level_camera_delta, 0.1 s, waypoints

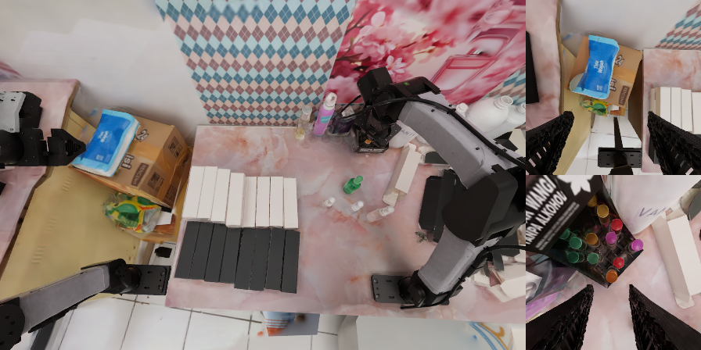R 327 587 361, 30 92 23, 63 -1 -77, 45. L -441 391 221, 1 87 49, 100 0 -2, 94. Camera 705, -2 93 36, 100 2 0

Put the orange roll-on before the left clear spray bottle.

R499498500498498504501 L500500500500500500500
